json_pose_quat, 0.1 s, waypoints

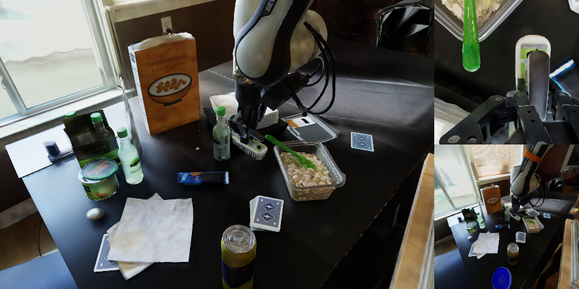R 499 -8 114, 4 -1 -100, 7 100 -1, 19. Camera 203 503 538, 49 -63 -61, -80 -60 -3
{"arm": {"position": [0.499, -0.008, 0.114], "rotation": [0.018, 0.034, 0.999, -0.007], "gripper": 0.019}}

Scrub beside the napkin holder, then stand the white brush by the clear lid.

{"arm": {"position": [0.520, -0.032, 0.085], "rotation": [0.033, 0.077, 0.996, -0.004], "gripper": 0.000}}
